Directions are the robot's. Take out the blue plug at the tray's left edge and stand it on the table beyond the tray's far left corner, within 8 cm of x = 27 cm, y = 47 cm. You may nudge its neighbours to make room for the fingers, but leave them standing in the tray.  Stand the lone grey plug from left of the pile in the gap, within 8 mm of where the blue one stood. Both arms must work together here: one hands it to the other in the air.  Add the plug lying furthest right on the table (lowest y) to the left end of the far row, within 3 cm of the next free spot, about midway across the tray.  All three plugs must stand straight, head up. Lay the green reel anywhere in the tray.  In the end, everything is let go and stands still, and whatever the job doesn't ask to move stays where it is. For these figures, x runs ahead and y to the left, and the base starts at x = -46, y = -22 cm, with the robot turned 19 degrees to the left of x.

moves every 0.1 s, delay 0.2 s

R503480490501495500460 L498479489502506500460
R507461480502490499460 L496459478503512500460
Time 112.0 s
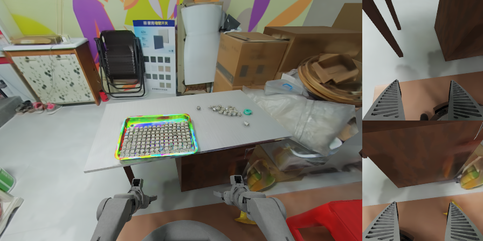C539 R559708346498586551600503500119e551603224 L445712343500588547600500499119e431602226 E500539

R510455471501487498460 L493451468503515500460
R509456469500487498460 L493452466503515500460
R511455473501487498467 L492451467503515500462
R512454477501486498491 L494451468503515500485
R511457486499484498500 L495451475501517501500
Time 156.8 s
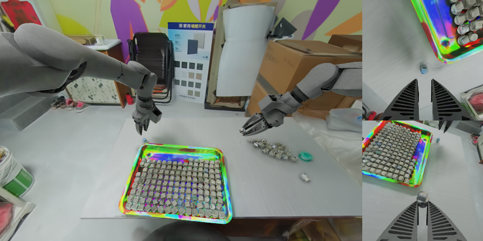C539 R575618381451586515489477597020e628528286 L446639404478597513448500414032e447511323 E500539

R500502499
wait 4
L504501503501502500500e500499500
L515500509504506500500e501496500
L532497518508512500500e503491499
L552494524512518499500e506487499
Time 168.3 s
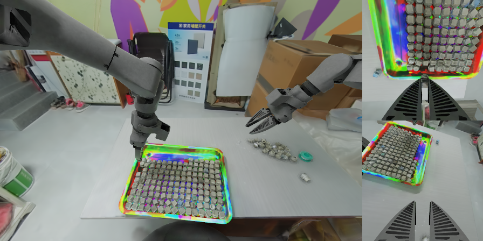C539 R579611380451586514489478597033e629526284 L454630355473596503493501400015e437488314 E500539

L496518499
L496518500
L498514500e506506505
L498513500e507506504
L499512501499500500500
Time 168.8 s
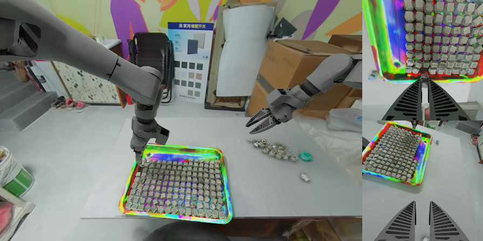C539 R579611380451586514489478597033e629526284 L453636355473596502494501400015e437492316 E500539

L498513501
L498514499
L498513499
L498512500
L498510501
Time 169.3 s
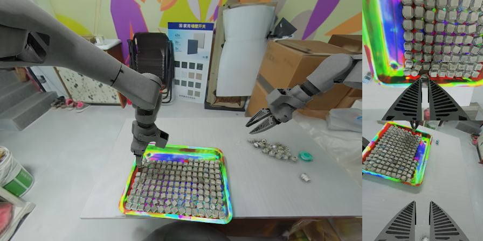C539 R579611380451586514489478597033e629526284 L452642355473596501494500400015e439495317 E500539

L498509501
L498507500
L499507500
L499507500
L499508501
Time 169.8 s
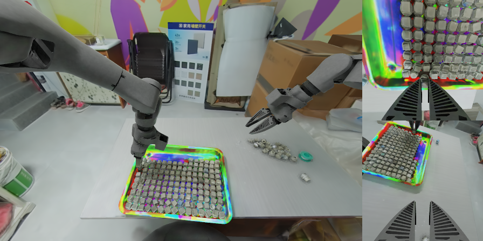C539 R579611380451586514489478597033e629526284 L452645355473596501494500400015e439497318 E500539

L500507501
L500507500
L500506500
L500506500
L500505501
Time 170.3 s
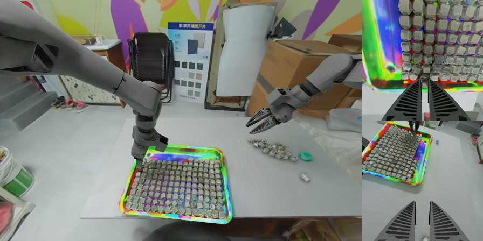C539 R579611380451586514489478597033e629526284 L452647355473596501494500400015e439499319 E500539

L500505501
L500505501
L500505501
L500505501
L500505501
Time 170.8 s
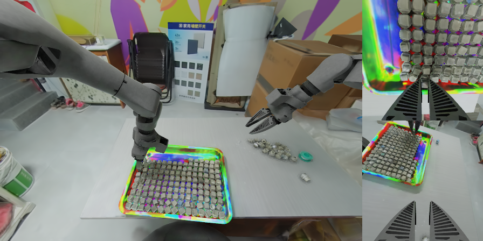C539 R579611380451586514489478597033e629526284 L452649355473596501495500400015e439500319 E500539

L500505500
L500504500
L500504500
L500505501
L500505501
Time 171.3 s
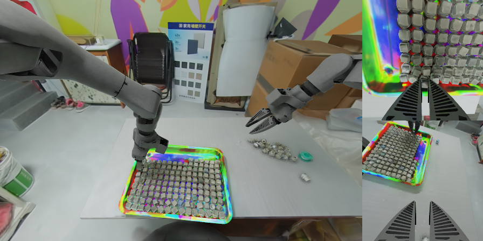C539 R579611380451586514489478597033e629526284 L452650355473596501494500400015e440501320 E500539

L500504501
L500502501
L500502501
L500502501
hold
hold
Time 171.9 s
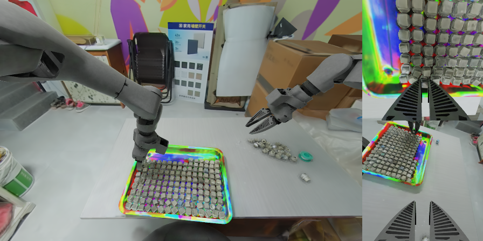C539 R579611380451586514489478597033e629526284 L452651355473596501494500400015e440502320 E500539

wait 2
L500502500
L500503500
L500503500
L499503500
L499502500
L500502500
L500503501
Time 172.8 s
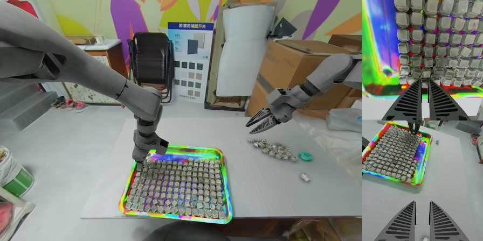C539 R579611380451586514489478597033e629526284 L451652355473596501494500400015e440503320 E500539

L500503501
L499503500
L499502500
L499502500
L499503500
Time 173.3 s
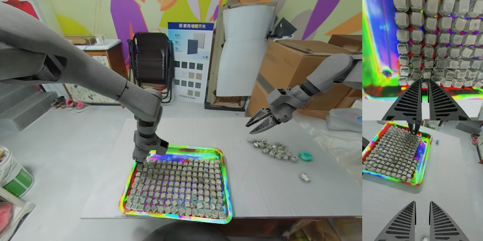C539 R579611380451586514489478597033e629526284 L452653355473596501494500400015e440503320 E500539

L499503501
L499503501
L499502501
L499503500
L500500500
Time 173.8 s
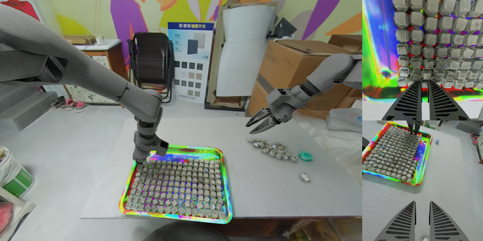C539 R579611380451586514489478597033e629526284 L452654355473596501494500400015e440504320 E500539

hold
hold
hold
L500500500500500500514
L500500500500500500508
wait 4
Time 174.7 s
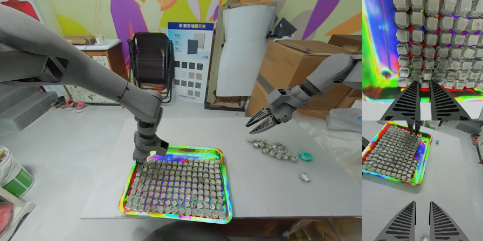C539 R579611380451586514489478597033e629526284 L452654355473596501494500400023e440503320 E500539

L500494500
L500489500
L500474501
L500463500
L500456502500500500511
L500455502500500500511
L500472503501500500507
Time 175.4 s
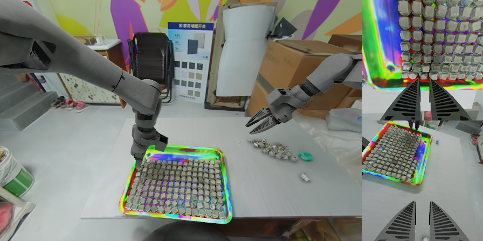C539 R579611380451586514489478597033e629526284 L452641354473596501493499400026e439496318 E500539

L500490503
L500499500
hold
hold
hold
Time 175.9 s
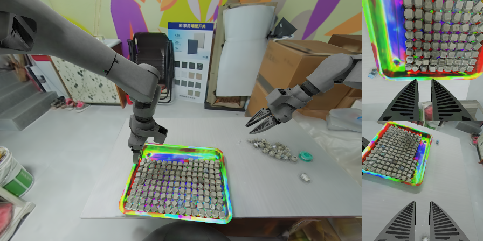C539 R579611380451586514489478597033e629526284 L452634355473596502493500400032e438489315 E500539

hold
R502503501499502500500e500500500
R509510503497507500500e500501500
R520520505493516501500e500501501
R533530505489524500500e500501501
R546538502487529499500e499501502
R557544496485533498500e499502502
R567547487483536495500e499502502
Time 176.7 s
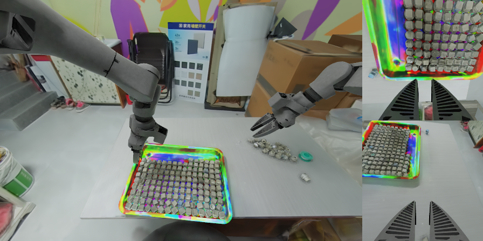C539 R591622381455588516519491598033e629527284 L452634355473596502493500400032e438489315 E500539

R574549475482537493500e499501502
R577548461481537492500e499501501
R576540453481535491500e499501502
R570531448482532490500e499500502
R561524445483528490500e500500502
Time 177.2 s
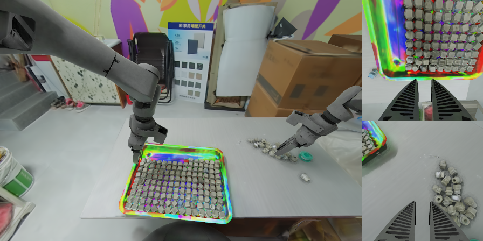C539 R627644367475596511574512566033e629527284 L452634355473596502493500400032e438489315 E500539

R548516450486523492500e500500501
R535510460490517494500e500500501
R521506474493510496500e500500501
R508502490497504498500e499500502
R501502497
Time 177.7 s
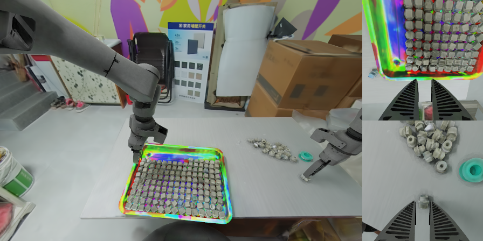C539 R649652346488599497594512533033e629527284 L452634355473596502493500400032e438489315 E500539

R500502497
R500501498
hold
hold
hold
hold
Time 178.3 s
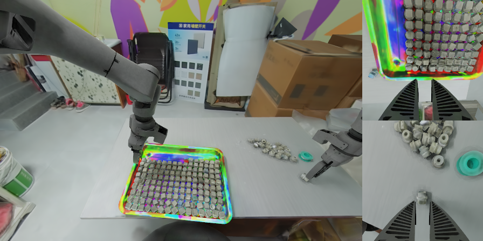C539 R649652345489599496594512532033e629527284 L452634355473596502493500400032e438489315 E500539

hold
R499506499
R498513497
R496518496
R497513498
R498508499
R499505501
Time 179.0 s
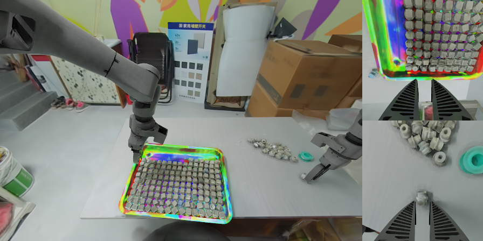C539 R649657343489599496594512532033e629528284 L452634355473596502493500400032e438489315 E500539

R498505501
R499505501
R498505502
R499505502
R499505502
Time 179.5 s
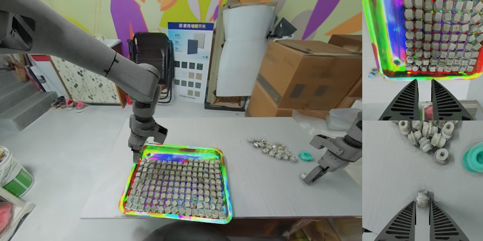C539 R648658343489599496594512532033e629529284 L452634355473596502493500400032e438489315 E500539

R499505501
R498505501
R499503501
R499501501
R499500501
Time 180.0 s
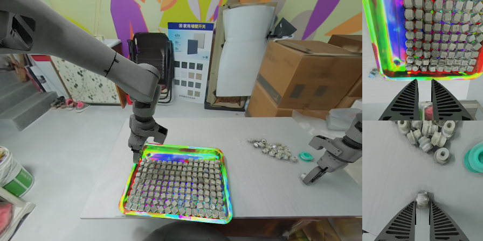C539 R648659343489599496594512531033e628530285 L452634355473596502493500400032e438489315 E500539

R499499501
hold
R501502500
R501504500
R501505499
R499505500500500501495
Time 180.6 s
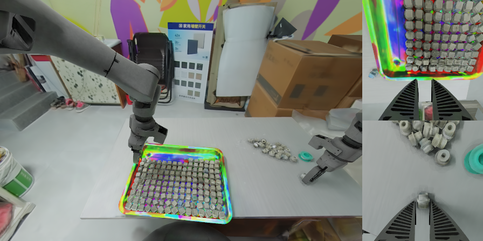C539 R648659344489599496594512532033e628530285 L452634355473596502493500400032e438489315 E500539

R499503501500500501495
R498503500500500501490
R497501500500500501490
R498501500500500500490
R498501500500499500490
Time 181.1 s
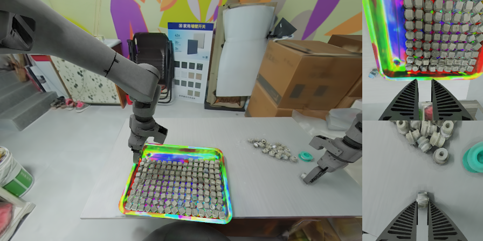C539 R649660344489599496594512531022e628531285 L452634355473596502493500400032e438489315 E500539

R498501500500500501495
R499501500500500501495
R500495500500500500495
R500491499500500500505
R502477501
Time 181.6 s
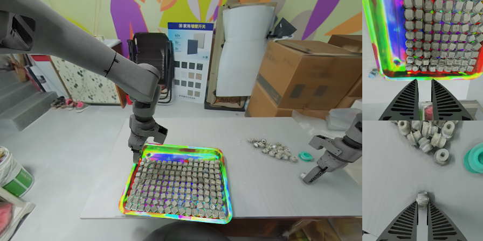C539 R647659344488599496594513531022e629529284 L452634355473596502493500400032e438489315 E500539

R502466501
R500452504
R499445505
R499463507
R499486507e501500497
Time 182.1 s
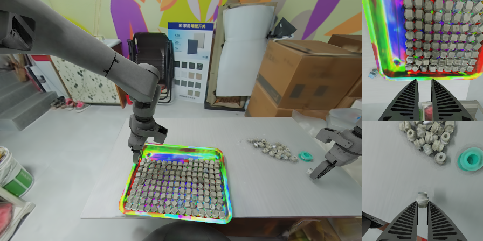C539 R648642342488599495594513531022e630523281 L452634355473596502493500400032e438489315 E500539

Re501506499
R500503497
R500500500
R500500500
hold
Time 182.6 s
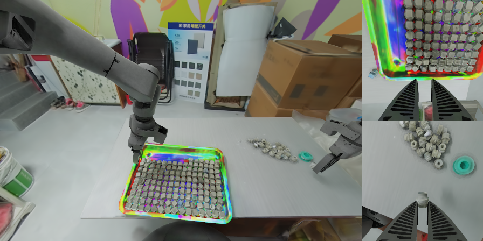C539 R648638344488599497594512531022e631520279 L452634355473596502493500400032e438489315 E500539

hold
hold
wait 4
R492502505501498501500e500501500
R468507516504491505500e499505503
R434511529507483511500e498509507
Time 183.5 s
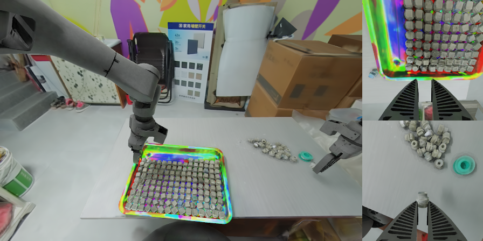C539 R647638344488599497594512532022e631521280 L452634355473596502494500400032e438489315 E500539

R402513535509475517500e496514511
R376510531510470521500e495518513
R359503519511466523500e494520513
R352492503512465525500e494521511
R356481488511466526500e494521510
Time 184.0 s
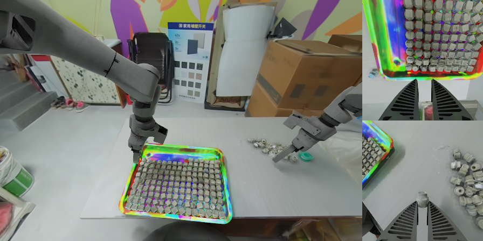C539 R596639362459591503565526571022e629527283 L452634355473596502494500400032e438489315 E500539

R370472476510469525500e494521508
R393471469509474522500e496518506
R421475468507480517500e497514503
R453483478504488510500e498509502
R481494488501495504500e499505501
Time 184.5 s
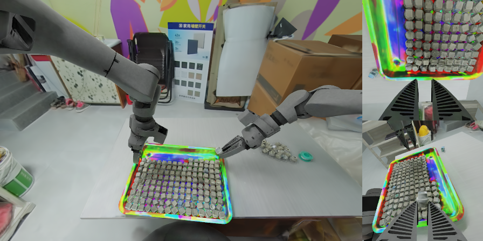C539 R541626355430571493516525595022e627534287 L452634355473596502494500400032e438489315 E500539

R495500495
hold
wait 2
L516502499498499495500e499502501
L560502496493497484500e499506503
L611494492487497470500e499512506
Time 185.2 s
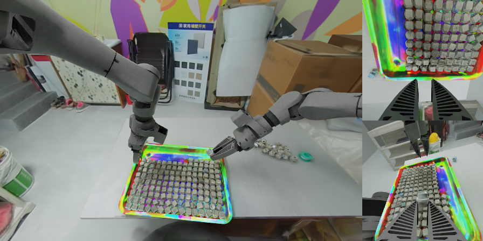C539 R533623351427567489507524597022e627536287 L454634355475597501494500400032e437490315 E500539

L641475493485498461500e497516507
L641452499486500458500e496517507
L615442504489501463500e496516506
L570456505494501475500e497512504
L527483502497500490500e499506503
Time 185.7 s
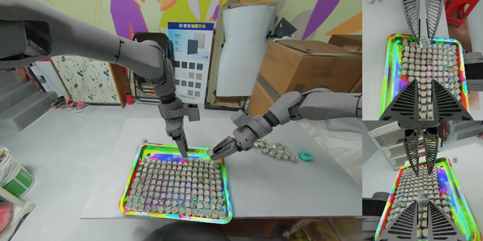C539 R533623351427567489507524597022e627536287 L517615354537591480489483402032e436494317 E500539

L505498499
L501502498
L500502498
L500502498
L500501498
